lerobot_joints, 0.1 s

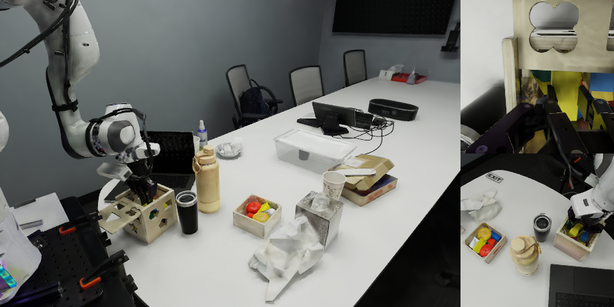R joints 41 30 -19 -149 -17 175 25, 378 133 113, 4 -16 -99, -26 95 -16, 29. Camera 116 -632 675, 57 69 -45, 76 -65 -2
{"j1.pos": 41.1, "j2.pos": 30.2, "j3.pos": -18.6, "j4.pos": -148.8, "j5.pos": -16.9, "j6.pos": 175.5, "j7.pos": 25.0, "grip.pos": 32}

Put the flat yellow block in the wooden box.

{"j1.pos": 41.3, "j2.pos": 30.1, "j3.pos": -18.8, "j4.pos": -149.0, "j5.pos": -17.0, "j6.pos": 175.6, "j7.pos": 25.0, "grip.pos": 5}
